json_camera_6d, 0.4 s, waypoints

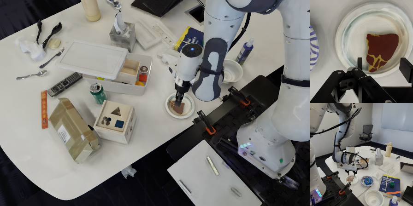R 116 -17 1033, -3 49 87, -25 84 -49, 61. Camera 978, 1 -46 -89
{"arm": {"position": [0.116, -0.017, 1.033], "rotation": [0.967, 0.233, -0.099, -0.252, 0.837, -0.486], "gripper": 0.061}}

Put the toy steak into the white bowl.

{"arm": {"position": [0.116, 0.012, 1.080], "rotation": [0.968, 0.229, -0.101, -0.249, 0.837, -0.488], "gripper": 0.087}}
